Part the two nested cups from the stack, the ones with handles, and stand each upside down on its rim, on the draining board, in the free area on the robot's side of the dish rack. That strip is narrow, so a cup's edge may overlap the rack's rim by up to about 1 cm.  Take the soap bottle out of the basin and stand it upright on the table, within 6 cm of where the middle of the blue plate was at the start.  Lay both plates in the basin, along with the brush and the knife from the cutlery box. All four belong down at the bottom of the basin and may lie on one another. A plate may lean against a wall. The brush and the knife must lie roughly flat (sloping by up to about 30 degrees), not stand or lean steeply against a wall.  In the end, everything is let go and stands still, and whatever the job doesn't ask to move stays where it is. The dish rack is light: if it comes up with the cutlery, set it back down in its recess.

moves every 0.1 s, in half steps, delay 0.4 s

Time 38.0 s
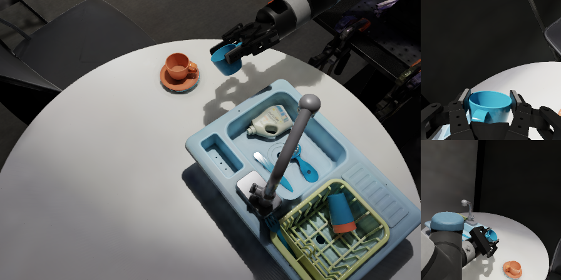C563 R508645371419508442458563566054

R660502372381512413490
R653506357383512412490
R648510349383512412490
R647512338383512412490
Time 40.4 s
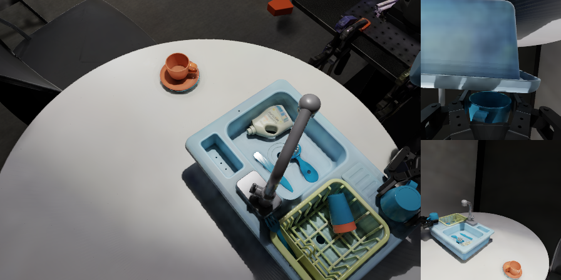C563 R581659298420509440560503420054

hold
hold
hold
hold
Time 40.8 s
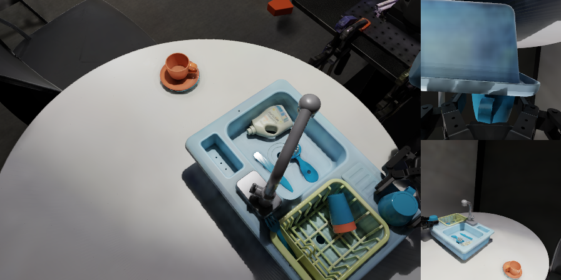C563 R581660298420510440560503420067

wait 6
R503490501
R503484503
R509456510
R516430516
R512412530510500505518
R507400542522502510518
R481416569550502526518
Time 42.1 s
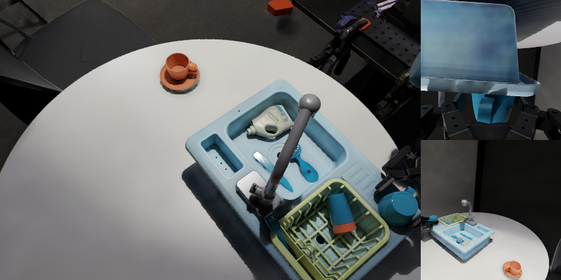C563 R581659298420510440560503420067

R456434592578504538518
R430460613603506551512
R410480630622506559500
R401492635630506563500
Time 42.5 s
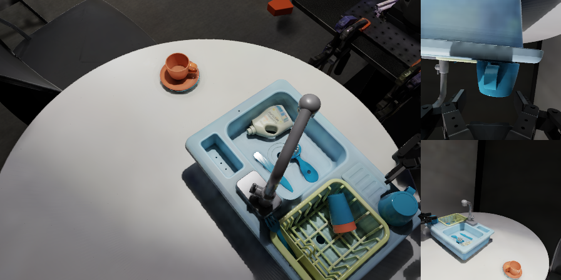C563 R583648301420511441560509420073

R398500638632506564500
R394502640634506564500
R391504643636506563500
R382508648637504558500
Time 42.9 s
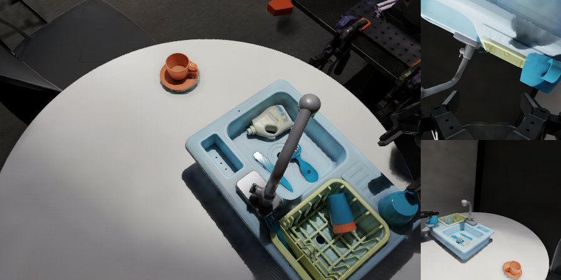C563 R575643313416516448553547430085

R372510651637502552500
R361514655633500541500
R353516657633498533500
R348520661628498526500
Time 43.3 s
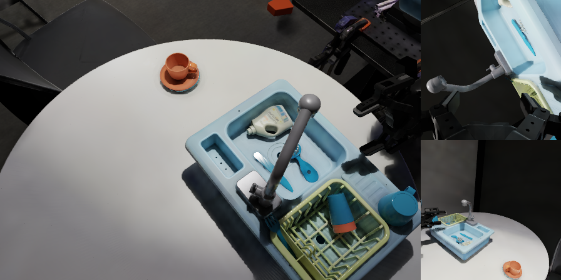C563 R561644331410518461530592474085

R345520662629498521500
R346522660624498519500
R349520656621498517500
R347520655621498515500
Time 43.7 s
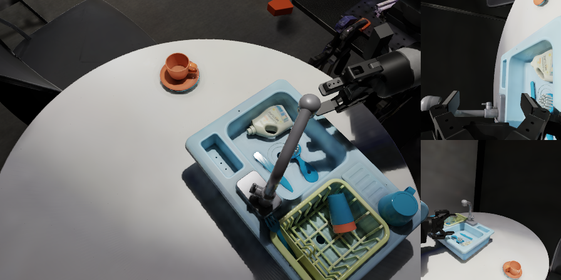C563 R544645349406521472513595528085

R345522656621498517500
R353534649616498515500
R363546641610498515500
R391576618592498510500
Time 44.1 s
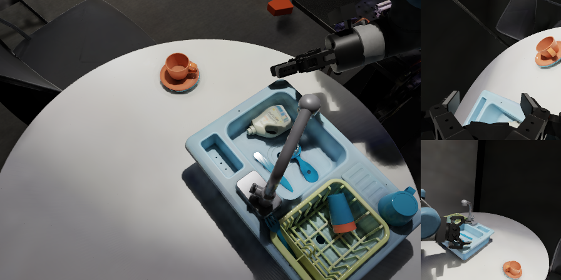C563 R526647367404524483505570572085

R418600596574500507500
R444622573556500503500
R464636556544500500500
R477620539532500500500
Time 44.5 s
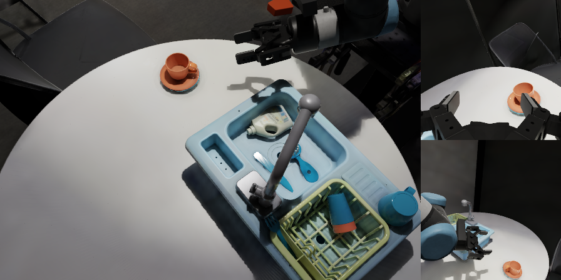C563 R510650382403524493501534594085

R488602529523500499500
R495570518515500499500
R500546513508500499500
R501528508
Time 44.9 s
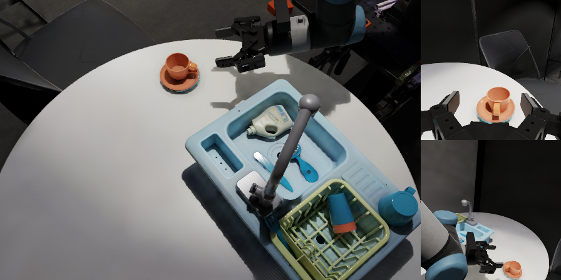C563 R502663392403522499500508600085

R502516506
R502512506
R504508505
R504506505
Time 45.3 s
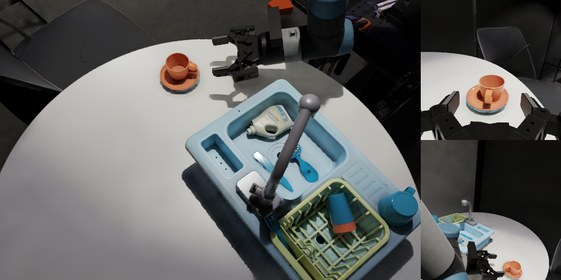C563 R501672394402522500500501600085

R503504503
hold
hold
hold
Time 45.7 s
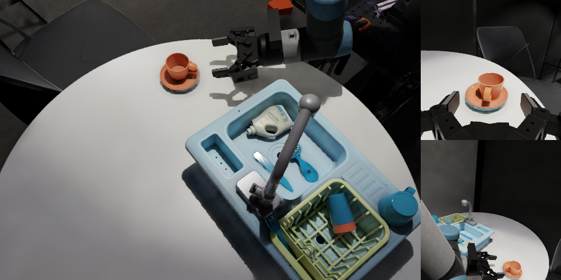C563 R501673394402522500500500600085

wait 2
R489504499501500502490
R480508498499500504490
R453522498499500509490
R430532498501500515490
R409536498499500515494
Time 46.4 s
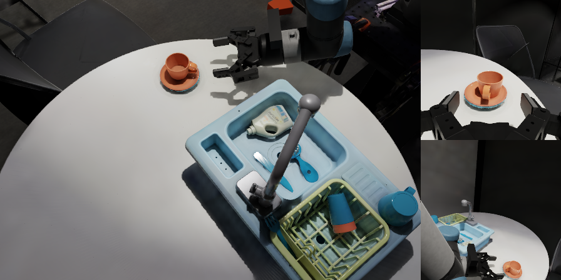C563 R501674395403523500500500600085

R397538500501500515500
R401532499500500513500
R408526501501500508500
R427518501
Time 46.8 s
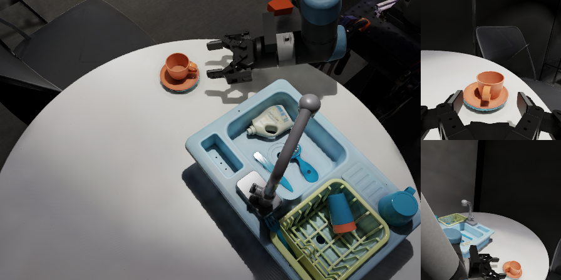C563 R497676394402520500500500600075

R443512500
R462506500
R477502499
R485500501500500500460
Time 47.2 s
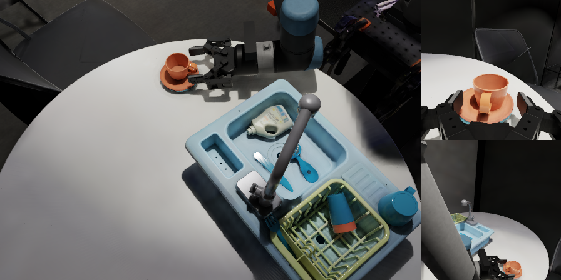C563 R486681394401515500500500600075

R492500501500500500460
R494498500500500500460
hold
R500500500500500500460
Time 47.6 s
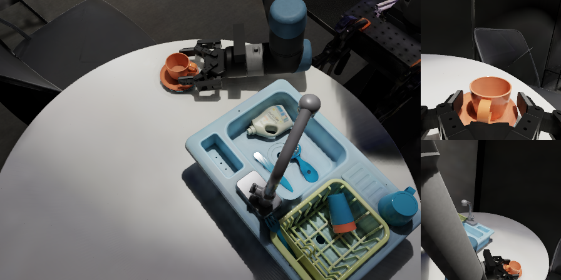C563 R481682394401514500500500600075

R502500499500500500460
R503500501500500500460
R503500501500500500460
R503500501500500500460
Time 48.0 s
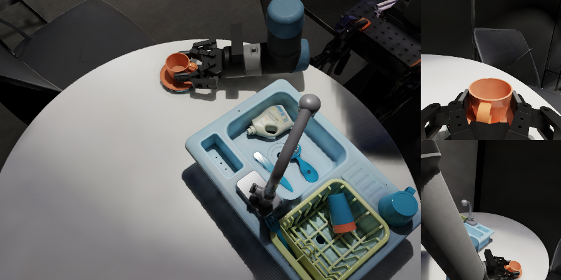C563 R480682394401514500500500600054

hold
hold
hold
hold
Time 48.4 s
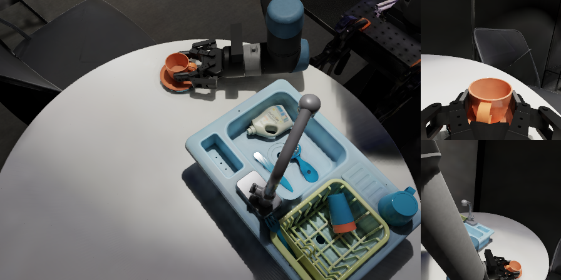C563 R480682394401514500500500600053

R500494500
R500488500
R500468500
R499446498
R497428499
R497414499
R497420499
R499430498
R499450498
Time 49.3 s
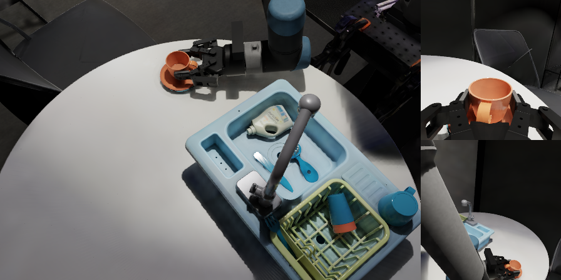C563 R480679395401515500500500600053

R499468498
R499480498
R499488498
R499492498
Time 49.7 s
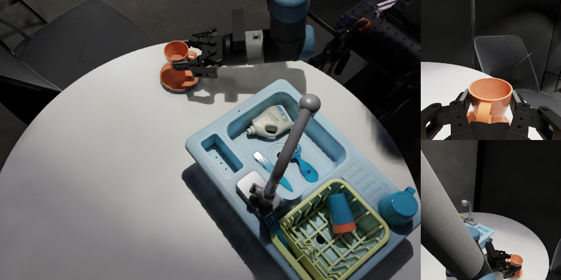C563 R480671395401515500500500600053

R499492498
R497494499
R499496498
hold
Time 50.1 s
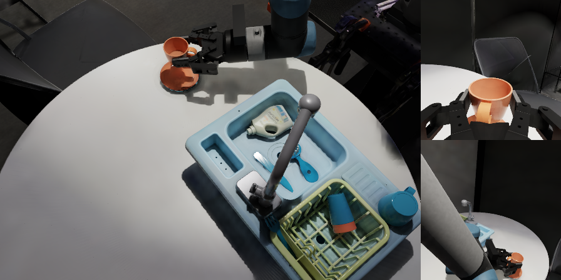C563 R480668395401515500500500600053

hold
hold
hold
R505488496
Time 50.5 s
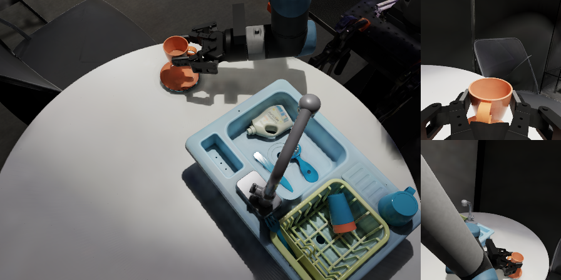C563 R480667394401515500500500600053

R510474492
R527442481
R543412471
R567392455485498499490
R587382444470498497490
R605402434441496494490
R617426426415494490490
R628452421388492486490
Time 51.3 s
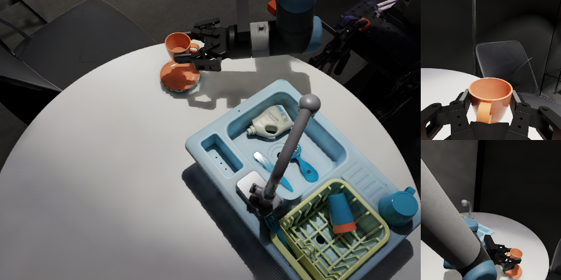C563 R482661392401514500500500600053

R636470414369490484490
R644480411355488482490
R647486408349488482490
R645488409349488482490
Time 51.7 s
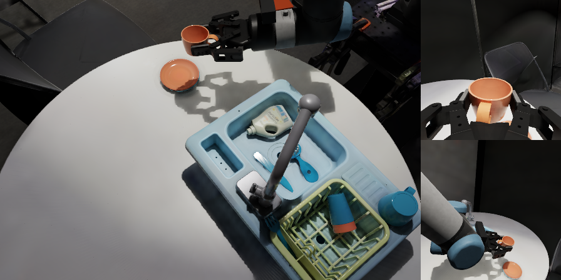C563 R494649385401515496499521598053

R642490412351488481490
R640492408350488479490
R640492406350486477490
R638496394351484469490
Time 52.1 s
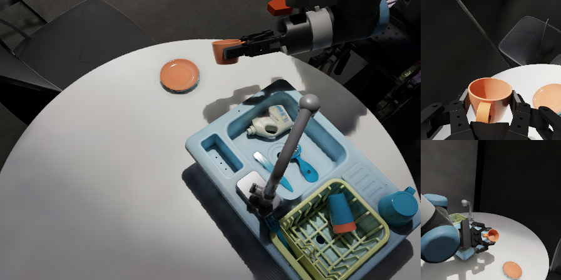C563 R510645374403515482498571571053

R635498385352482460490
R628502376358478452490
R622504372362474446490
R620508366366472443490
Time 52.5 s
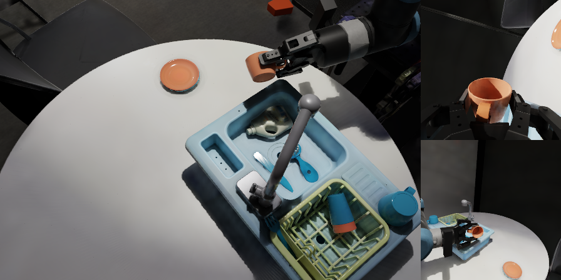C563 R526644363405507470503599516053

R621510362364468439490
R620512358364468439490
R619512356364468439490
R610524365379470445490
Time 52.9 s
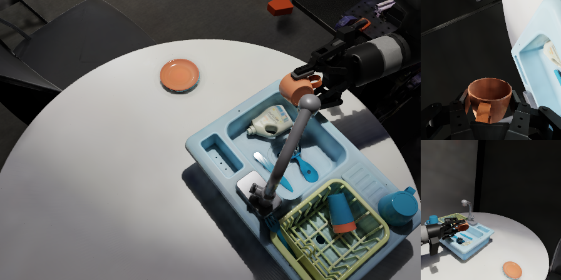C563 R542643348409502459521588458053

R599534377393474451490
R581554400420478461490
R564570420442484471490
R543572446464490480490
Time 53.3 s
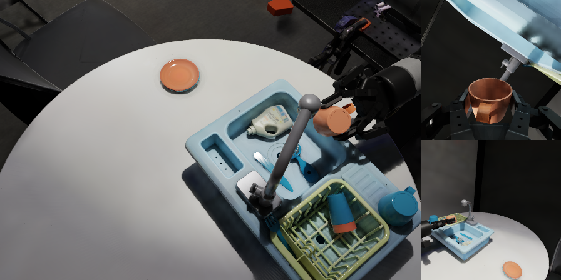C563 R556644331415497447546545424053

R528568464479494488490
R517556480489496493490
R507542489494498496490
R503530495
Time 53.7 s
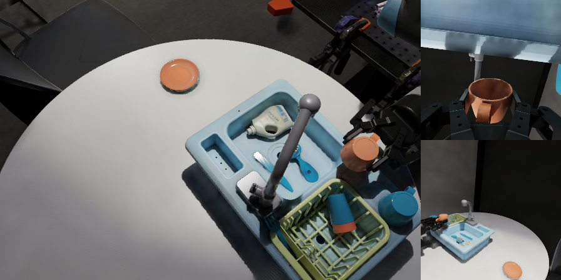C563 R566649319419490442558506419053

R501520497
R499512498500500500514
R499508498500500500513
R499506498500500500513
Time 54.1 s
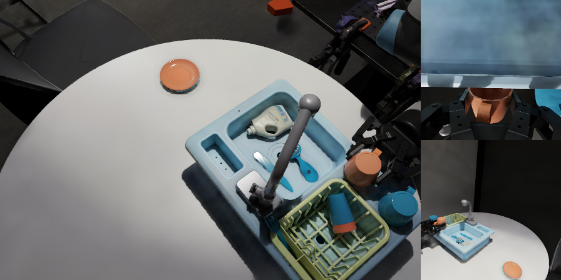C563 R569655315420489441560499420053

R500506500500500500513
R500506500500500500513
R500504500
hold
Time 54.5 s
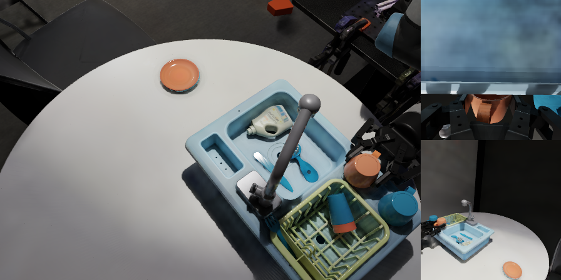C563 R569657315420489441560498420053

hold
hold
hold
hold
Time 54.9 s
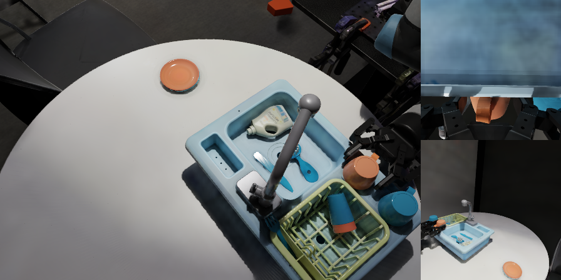C563 R569657315420489441560498420066

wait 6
R501492502
R503484503
R510454511499500498500
R517428520
R506414544494502481500
R493408570488502464500
R461434607477506436500
R434460639467508412500
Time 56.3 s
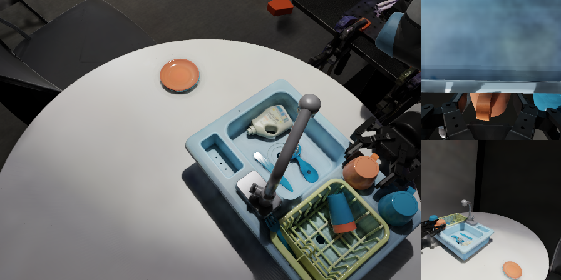C563 R570655315420489441560498420066

R411486666460516395460
R398506683455522382460
R389518690455530380460
R384522693455538380490
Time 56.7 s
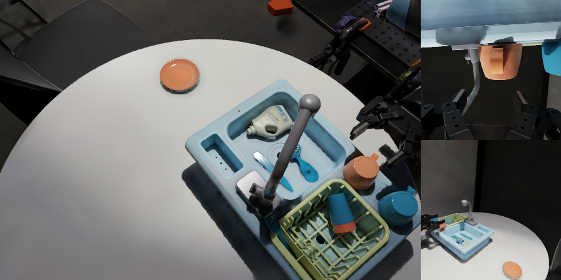C563 R568645322419497441558487420066

R375524686458544390460
R367526678461548399472
R356528671466550410486
R347532663471550419492
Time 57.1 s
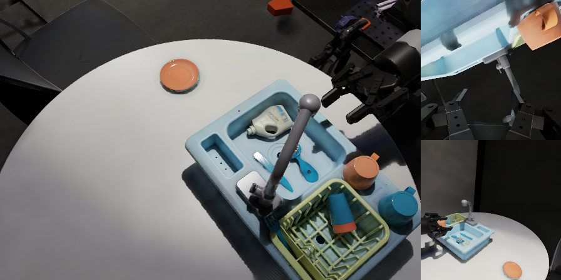C563 R556645342420525446538451421052

R341538659475552424494
R337540658478552427500
R338544656480552431500
R338548654480552431500
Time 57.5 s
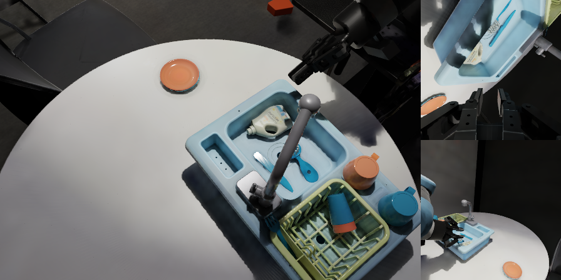C563 R540648363427551454498431427020

R354566640482546439500
R371582626485542446500
R401604602488532458500
R425622581492526469500
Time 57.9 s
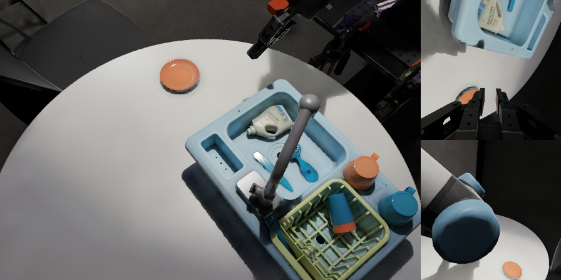C563 R518653384439570464458432440017

R452612558495518478500
R469596540498512486500
R483568525499508492500
R490544516501504496500
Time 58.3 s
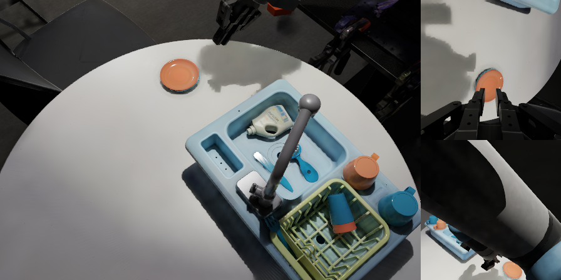C563 R505661397448579468437439451017

R495526510
R496516508
R497510505
R497508505
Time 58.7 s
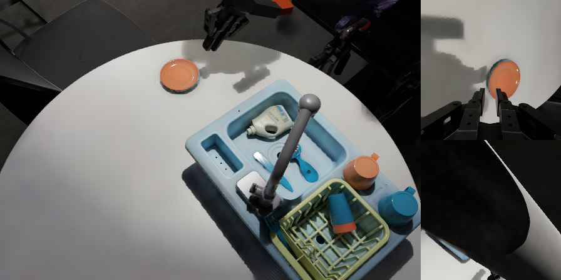C563 R500673402452583470430444456017

R497506505
R499504503
hold
hold
